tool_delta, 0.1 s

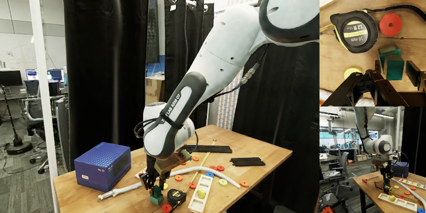R -18 479 574, 0 100 0, -78 0 -62, 39. Camera 531, 0 25 97, 100 1 0

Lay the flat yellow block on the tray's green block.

R501497485500500500521
